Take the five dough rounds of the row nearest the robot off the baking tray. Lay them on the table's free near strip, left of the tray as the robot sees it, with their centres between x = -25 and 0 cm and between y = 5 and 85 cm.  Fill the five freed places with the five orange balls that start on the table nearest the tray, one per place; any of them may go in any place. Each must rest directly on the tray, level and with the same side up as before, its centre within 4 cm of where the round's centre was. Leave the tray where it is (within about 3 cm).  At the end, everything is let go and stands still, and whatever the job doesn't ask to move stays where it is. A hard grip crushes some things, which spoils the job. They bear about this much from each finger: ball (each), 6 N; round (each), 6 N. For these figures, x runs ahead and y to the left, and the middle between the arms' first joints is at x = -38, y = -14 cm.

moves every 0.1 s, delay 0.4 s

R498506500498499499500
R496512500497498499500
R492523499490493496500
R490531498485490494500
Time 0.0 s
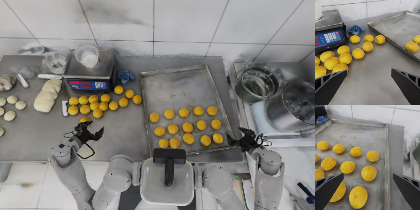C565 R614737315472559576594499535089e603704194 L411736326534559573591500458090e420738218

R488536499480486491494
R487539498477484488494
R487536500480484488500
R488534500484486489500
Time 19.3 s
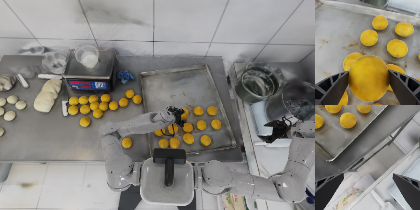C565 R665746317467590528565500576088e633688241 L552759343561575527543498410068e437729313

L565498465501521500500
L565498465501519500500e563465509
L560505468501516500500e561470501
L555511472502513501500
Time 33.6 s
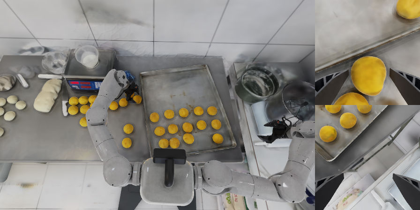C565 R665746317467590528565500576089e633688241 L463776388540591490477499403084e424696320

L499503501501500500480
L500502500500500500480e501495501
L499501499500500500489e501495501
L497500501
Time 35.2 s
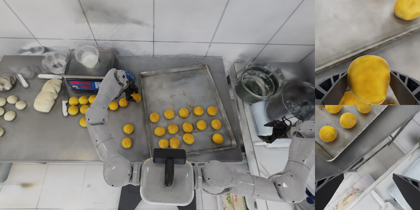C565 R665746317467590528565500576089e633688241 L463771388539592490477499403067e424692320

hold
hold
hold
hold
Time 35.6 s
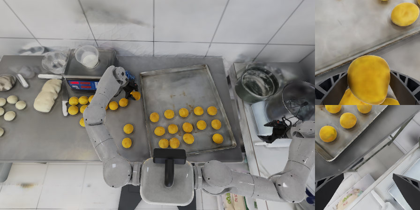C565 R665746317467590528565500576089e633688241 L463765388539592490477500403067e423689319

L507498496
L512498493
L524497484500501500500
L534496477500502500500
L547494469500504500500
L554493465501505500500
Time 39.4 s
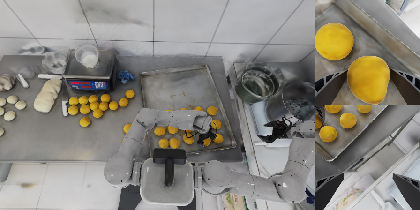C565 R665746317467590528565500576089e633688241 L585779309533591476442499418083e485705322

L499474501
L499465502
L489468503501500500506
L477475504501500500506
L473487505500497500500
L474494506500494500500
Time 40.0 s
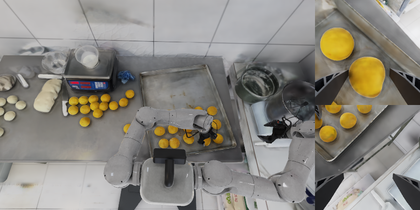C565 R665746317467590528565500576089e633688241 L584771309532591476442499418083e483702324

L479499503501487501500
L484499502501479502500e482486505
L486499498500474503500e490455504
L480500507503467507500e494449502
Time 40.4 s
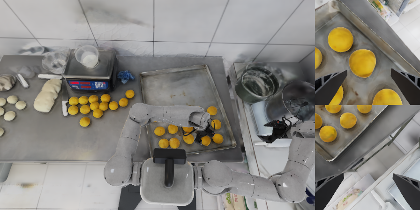C565 R665746317467590528565500576089e633688241 L576765310533592478444499417089e476698326

L476501509503460509500e496459500
L472503509502455510500e501459498
L468504508501451512500e506455495
L463505509501447514500e511454492
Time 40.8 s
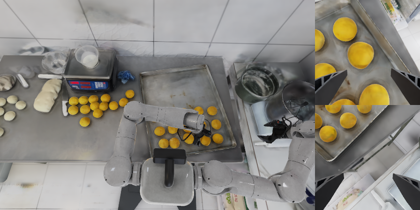C565 R665746317467590528565500576089e633688241 L572764310537592487469498405089e470693328

L459506510500445516500e514460492
L456507509499446517500e513471492
L459506506498454514500e509484495
L468504502498466510500
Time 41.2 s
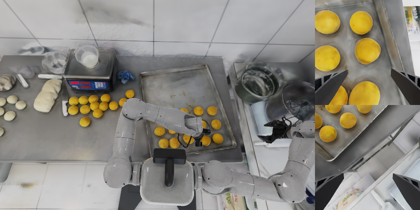C565 R665746317467590528565500576089e633688241 L570763311537593499509496400089e471683327

L485503500499483504500
L494503500499491502500e498515503
L496503500499496501500e497515503
L500502497
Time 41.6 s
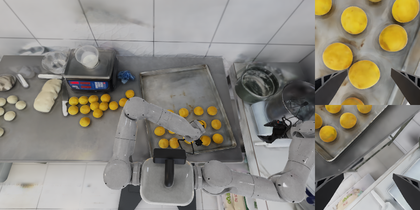C565 R665746317467590528565500576089e633688241 L557765314517598513565499424089e473677326

hold
hold
hold
hold
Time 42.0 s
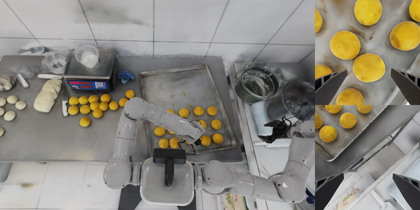C565 R665746317467590528565500576089e633688241 L555766314514598514570500429089e473679326

L501504500
L501509500500499500500
L500517500
L500523499e502524502
L500524499500499500500e501527502
L500522497
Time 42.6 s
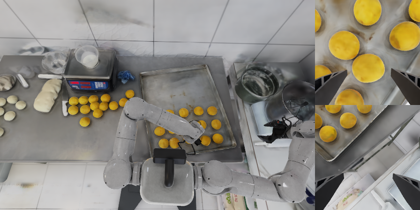C565 R665746317467590528565500576089e633688241 L555768314515598514571499429089e473681327

L499517498
L499513498
L500508499
L500506500
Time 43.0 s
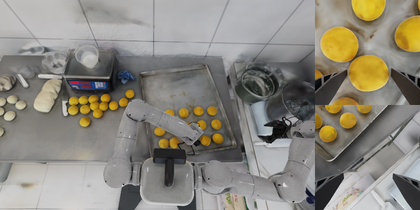C565 R665746317467590528565500576089e633688241 L556775314515598515571500430089e474687327

L500503500500500501485e500507500
L500501499500500501485e500506500
L501500499500500500491
hold
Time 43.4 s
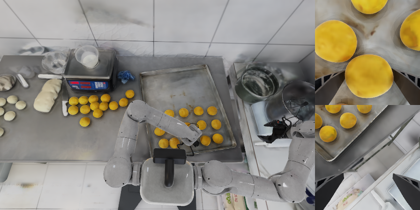C565 R665746317467590528565500576089e633688241 L556780314515598514571499430089e474690327

hold
hold
L500497500
L500494500
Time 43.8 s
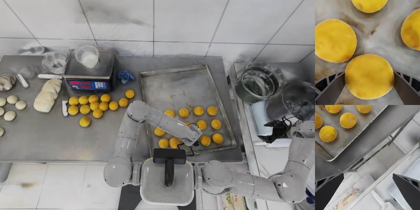C565 R665746317467590528565500576089e633688241 L555780314514598514572500430076e474691327

L500484500
L500477501
L501471502
L500470502
L501476503
L500484503
L500492502
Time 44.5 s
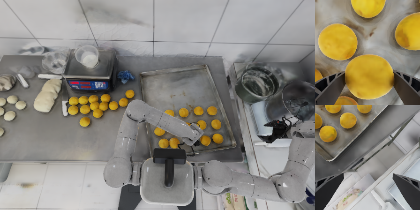C565 R665746317467590528565500576089e633688241 L556773313514598514571500430076e474688327

L500497501
hold
hold
hold
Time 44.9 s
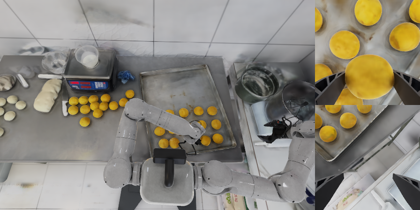C565 R665746317467590528565500576089e633688241 L556765313514598514571500430076e472684327

hold
L494498503
L488498505
L474497510
L463496514
L448496520
L439495522
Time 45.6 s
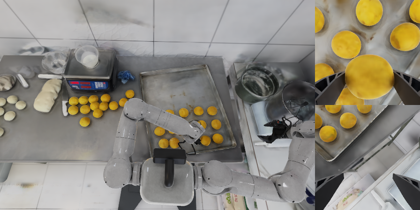C565 R665746317467590528565500576089e633688241 L554765314514598515571500430076e468683327

L434495522
L433494521500499499500
L432495519
L431495518500499500500
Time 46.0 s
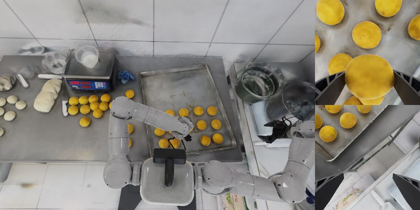C565 R665746317467590528565500576089e633688241 L535763321514598514571500429076e449682326

L431495515
L431495514
L431496512
L431497510
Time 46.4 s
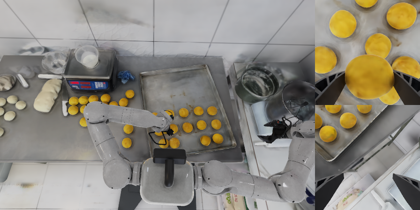C565 R665746317467590528565500576089e633688241 L508761328515598514569500428076e421681316

L430498507
L429494508e482449435
L422491508e486456430
L411491506e489463423
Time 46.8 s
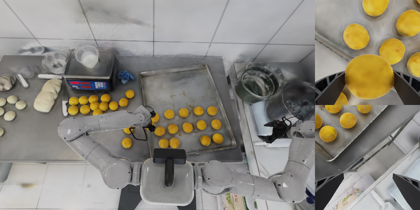C565 R665746317467590528565500576089e633688241 L484760332515598514569500428076e402682299

L402492500e492469420
L396493495e506454427
L399503491e513454443
L403512488e515462460
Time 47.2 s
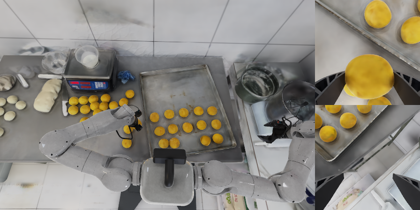C565 R665746317467590528565500576089e633688241 L461760334514598513569500428076e394669278

L430525489e506485483
L466534493499498502500
L494534496
L499531496
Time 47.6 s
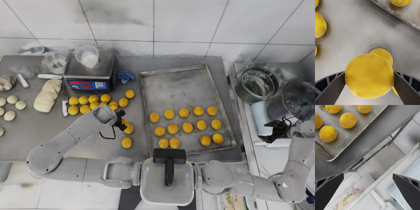C565 R665746317467590528565500576089e633688241 L437762334517598515569499428076e395659265

L501523498
L502517498
L501511499e499504506
L501507499e500501505
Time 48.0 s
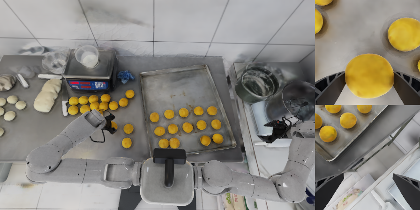C565 R665746317467590528565500576089e633688241 L423775332514598515570500429076e394660263

L499504499499500500511
L499501500500500500511
L500501499500500500507
hold
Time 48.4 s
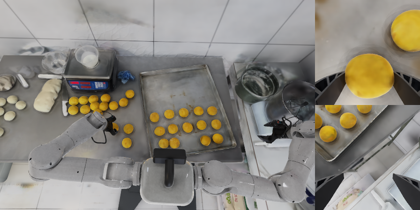C565 R665746317467590528565500576089e633688241 L424780332515598514570500429076e393664265

hold
hold
L500494499
L500487500
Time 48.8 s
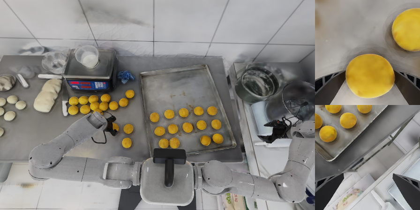C565 R665746317467590528565500576089e633688241 L424780332515598514570500429086e393663265

L500473502
L500464502
L502464515
L506469526e507490510
L515480545e503503531
L518491555
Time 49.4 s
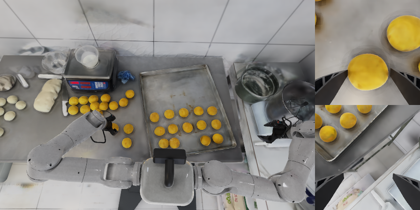C565 R665746317467590528565500576089e633688241 L424771332515598514570499429086e395658265

L524501561
L524506561
L523508560
L523507561
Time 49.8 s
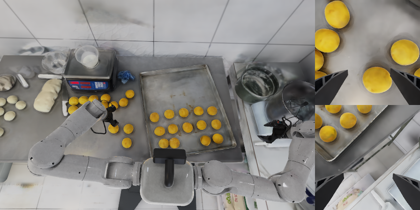C565 R665746317467590528565500576089e633688241 L429761349514598516570501429086e399656274

L523507563
L523507563
L520510554
L517513545e534531536
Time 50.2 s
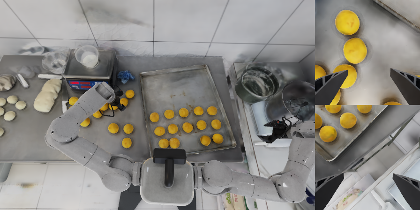C565 R665746317467590528565500576089e633688241 L438761375516598515571500429086e410659297

L511516526e520526522
L507517512
L503510503
L502503502
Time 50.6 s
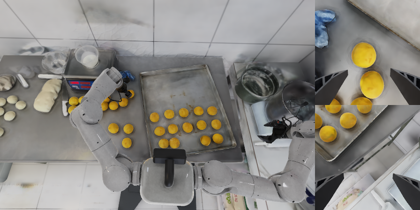C565 R665746317467590528565500576089e633688241 L446762398515598515570500429086e425665314

hold
hold
hold
hold
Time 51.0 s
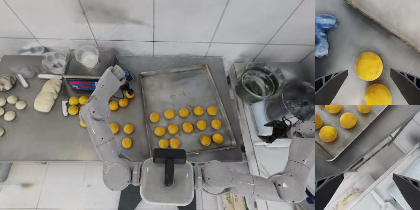C565 R665746317467590528565500576089e633688241 L447767401514598514570500429086e429670319

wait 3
L501504500
L501509500
L501517500500499500500
L501522500
L500522499
L500520499499499501500
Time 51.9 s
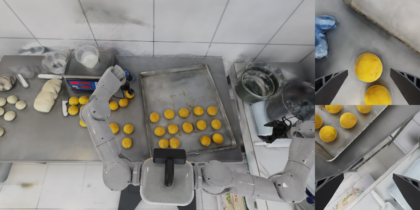C565 R665746317467590528565500576089e633688241 L448768401515598514570500429086e429672320

L500516500
L500513499
L499508500
L499505500
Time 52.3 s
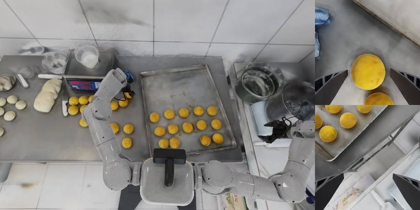C565 R665746317467590528565500576089e633688241 L448776401515598514571500430086e430676321

L500502500501500500478
L500501500501500500478
L499500500500500500487
hold
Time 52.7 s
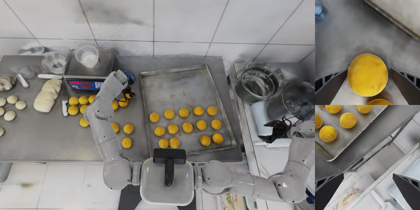C565 R665746317467590528565500576089e633688241 L448780401514598514571499430086e431678322

hold
hold
L499497500
L499494500
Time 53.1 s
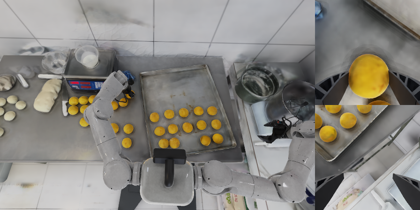C565 R665746317467590528565500576089e633688241 L449780401514598514571500430066e431678322

L500484500
L500476500
L499470502
L499469502e493487493
L499476502e494491494
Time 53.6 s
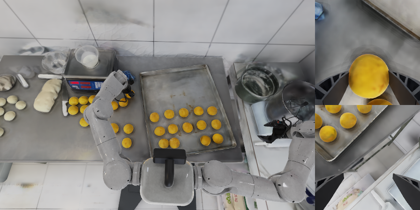C565 R665746317467590528565500576089e633688241 L449778400514598514571500430066e430676321

L501483502
L500492500
L499496500
hold
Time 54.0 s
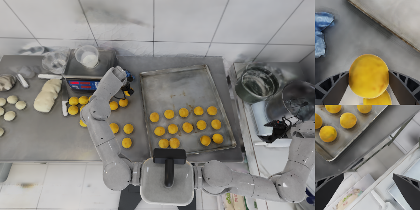C565 R665746317467590528565500576089e633688241 L449767401514598514571500430066e429672319

hold
hold
hold
hold
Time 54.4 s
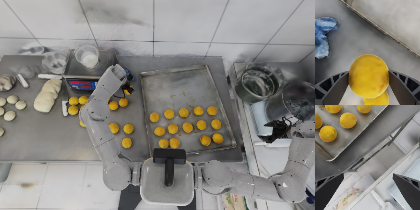C565 R665746317467590528565500576089e633688241 L449765401514598514571500430066e428670318

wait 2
L505500496
L509499492
L523496483
L533495476
L546493466
L552492460
L556491457
L556492457e506481494
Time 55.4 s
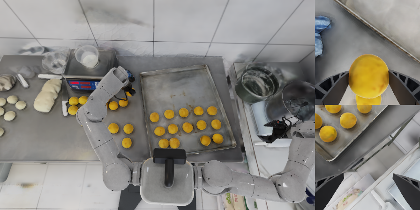C565 R665746317467590528565500576089e633688241 L456765394513598514572500430066e426667316

L556493457e515478497
L555494456
L555494456
L555495456
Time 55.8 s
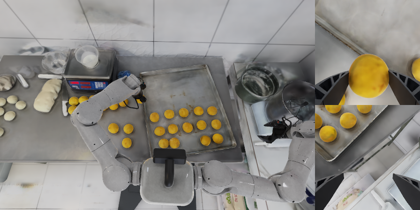C565 R665746317467590528565500576089e633688241 L477762377515598514572499431066e425662313

L555495456
L555496455
L554497455500503500500
L554498455500503500500
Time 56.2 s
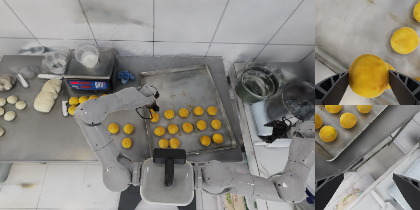C565 R665746317467590528565500576089e633688241 L496760362514598514572499431066e432655313

L554499456
L555499455e542504507
L555500454e541512509
L556502452
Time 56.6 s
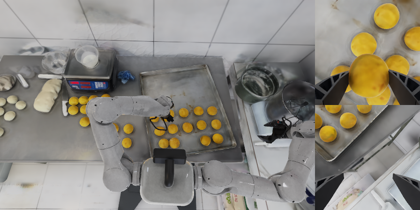C565 R665746317467590528565500576089e633688241 L518759344515598514572499430066e446649314

L549511457
L543518463e540532512
L528530473e528543517
L518539481
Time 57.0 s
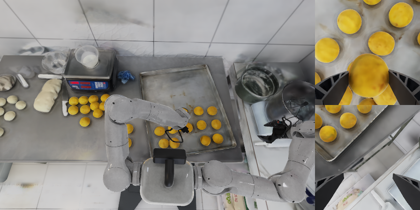C565 R665746317467590528565500576089e633688241 L543758324515598514572499430066e465652316

L506537490
L501531494e502539514
L500522497e495541515
L501519493
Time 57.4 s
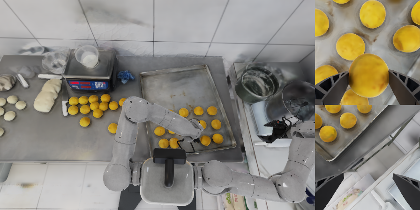C565 R665746317467590528565500576089e633688241 L555766316515598515571500429066e477661320

L501512496
L500508499e496520505
L501503499500501500518e495521505
L502501496499500500518
